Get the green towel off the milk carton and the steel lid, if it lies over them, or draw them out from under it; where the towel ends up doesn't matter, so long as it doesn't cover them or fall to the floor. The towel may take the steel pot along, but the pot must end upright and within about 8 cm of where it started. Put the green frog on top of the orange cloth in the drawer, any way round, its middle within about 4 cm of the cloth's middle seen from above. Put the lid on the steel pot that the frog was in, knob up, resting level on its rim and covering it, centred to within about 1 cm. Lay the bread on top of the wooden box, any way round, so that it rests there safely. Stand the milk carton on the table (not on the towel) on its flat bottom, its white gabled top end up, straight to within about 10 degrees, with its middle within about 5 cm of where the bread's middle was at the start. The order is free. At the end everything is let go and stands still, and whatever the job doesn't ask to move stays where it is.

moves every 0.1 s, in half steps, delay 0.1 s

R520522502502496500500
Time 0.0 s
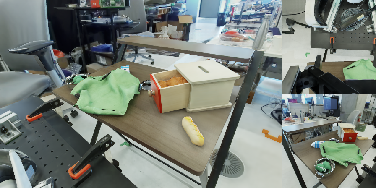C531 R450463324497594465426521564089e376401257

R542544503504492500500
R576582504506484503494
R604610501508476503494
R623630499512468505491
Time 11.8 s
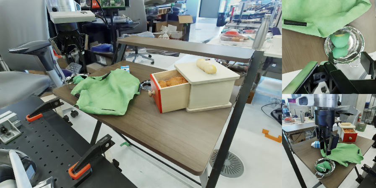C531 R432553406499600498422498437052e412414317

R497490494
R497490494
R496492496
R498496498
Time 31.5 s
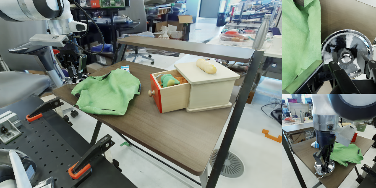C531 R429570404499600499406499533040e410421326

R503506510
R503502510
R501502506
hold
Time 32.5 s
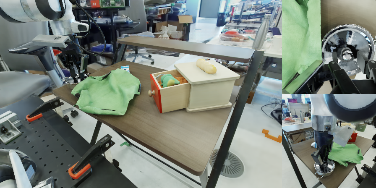C531 R432569408500600502407499538040e411422327

R570442520502590498506
R566446519502600498506
R556454518500604496507
R548460517498606496500
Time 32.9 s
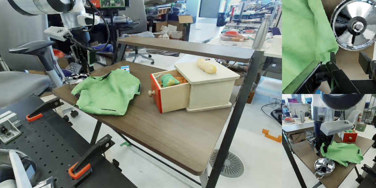C531 R444563412503600505434498575046e411422327

R542468519498608496505
R542474521498608496500
R546480521498608496505
R548484519498608496500
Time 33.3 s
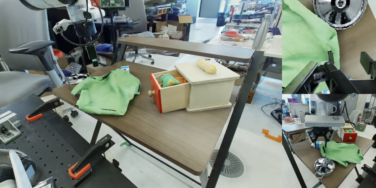C531 R450559415507600503481498598051e408423329

R550486521496608496500
R550486521496608496500
R550486523494608495505
R550486525494608495505
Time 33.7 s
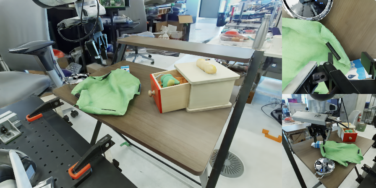C531 R458557418510599498534498594054e406427333

R552484526492608497506
R553484528492608497500
R557484530492608497505
R561484533492608497500
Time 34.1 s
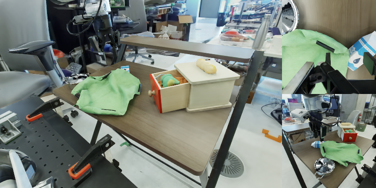C531 R466555421509599491577499564061e406434338

R559484534492600497505
R559486534492592499500
R555488534494574499500
R553488534494560501500
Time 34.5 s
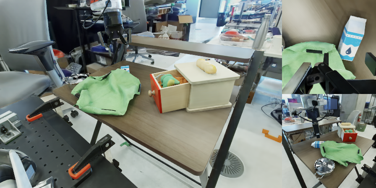C531 R475554425505599485597499523066e410443343

R535490526496538502500
R518490518498524502500
R505490513498514502500
R495488506498510502500
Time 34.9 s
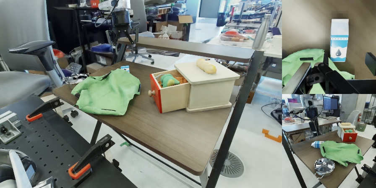C531 R480554428504599483599498510066e414450345

R494486503498508502500
R496486500498508504500
R498486498500506502500
R500492498
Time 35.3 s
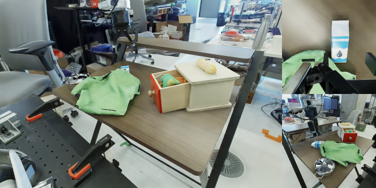C531 R479553429503598482600499508066e415451345

R500496498
hold
hold
hold
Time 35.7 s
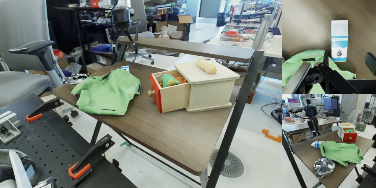C531 R479553429502598482600499507066e415452345

hold
R498524504
R495548510
R495582513
R496608518
R502608520
R508596521
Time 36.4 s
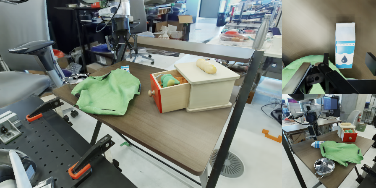C531 R477564429501598481600500506066e415457347

R510572519
R510552521
R508536521
R508526521
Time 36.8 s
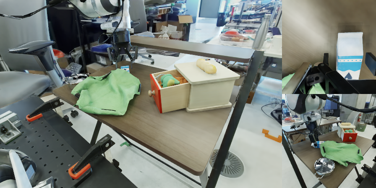C531 R477574429501598480600500506066e417463348

R506520517506498499460
R505516513504498498460
R503512512504498498460
R503510512504498498460
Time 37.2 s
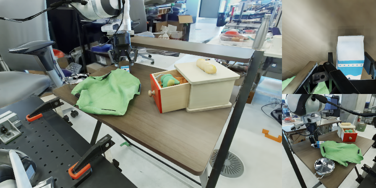C531 R477575429501598480600500507043e417465348

R504508515504498498460
R505508513504498498463
R505508513504498498463
R505508511504498498463
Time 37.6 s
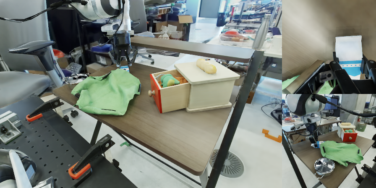C531 R477575429501598481600500507037e417465348

R503508508
R504508504
R502508500
R502508498
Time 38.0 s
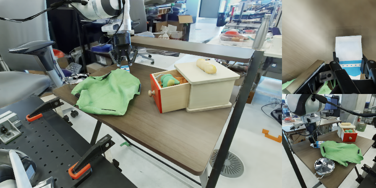C531 R478575431501598482600500507037e417465348

R500508498
R500508498
R507500509
R512492519
R509460513
R502430498
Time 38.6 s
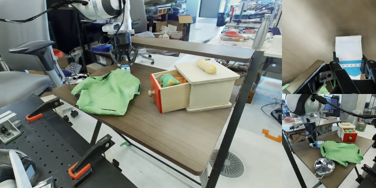C531 R479575433502599484600499507037e418466348

R498378482498494502490
R493334467498490502490
R495324437504464504490
R494332409509440509490
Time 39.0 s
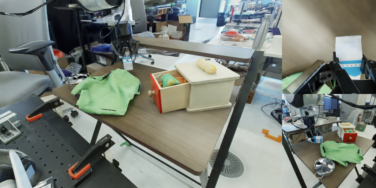C531 R482560436505599488599497513037e418458345

R491362380517418514490
R487388362520406516490
R480414351522398522490
R476428353521394526490
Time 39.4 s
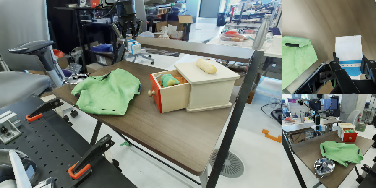C531 R487542425503600500585497553037e418437336

R475436359521394530490
R476442369521394532490
R477448379518394536490
R474452383514392538490
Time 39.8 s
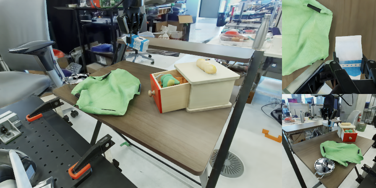C531 R490535408488599507546499589037e423424324

R478456391508392541490
R483458398504392541490
R492458407500392540490
R506464410494392538490
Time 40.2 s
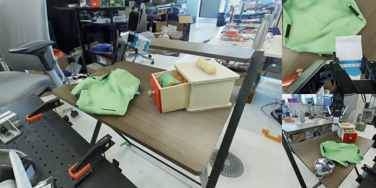C531 R490531394469595500501500600037e430423318

R515474413488392537490
R523480416482392534490
R529484419476392532490
R535484419473394529490
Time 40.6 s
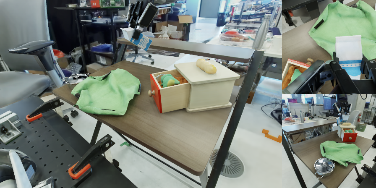C531 R493526379460587473443500582037e437431320

R539482422469394527490
R543480422467394523490
R545478420464394518490
R543474420460394514490
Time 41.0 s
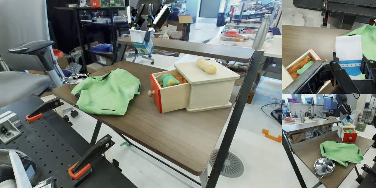C531 R501527368475578443409501541037e439439326

R541472418459396510490
R541472414457396505490
R542474406460394500490
R541470398460394498490
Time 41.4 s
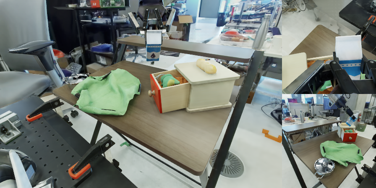C531 R512527361511564424401503489037e434436327

R540470390462394494490
R537472383465396490490
R537480377467396486490
R536490373469396485490
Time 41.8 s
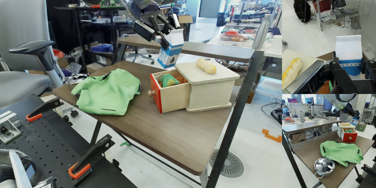C531 R524527352556547432421504438037e427424321

R530506374476400481490
R523518380482408482490
R502516404489436489490
R503538414493442489490
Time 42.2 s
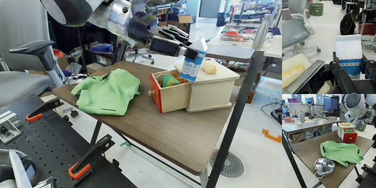C531 R534531338587531462460500408037e425416312

R496522445499460492490
R510544445499452488490
R507532456501466492490
R506572460501478494490
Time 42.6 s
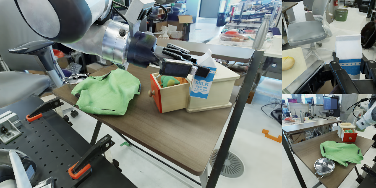C531 R536537331595526484484499401037e428417311

R506606466500490496490
R502614482500494496490
R507610491501496494490
R510586497501498494490
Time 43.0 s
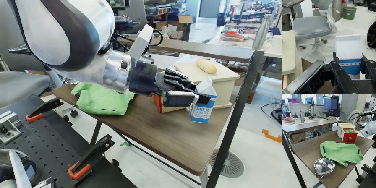C531 R535554327595527487487499401037e434424316

R512560499501498492490
R512532497501498492490
R511514493501498492490
R507504491
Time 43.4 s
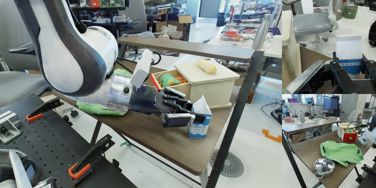C531 R536563328596525488488499401037e438433322

R503500490
R501500490
R501500490
R501500490
R501500490
R501500490
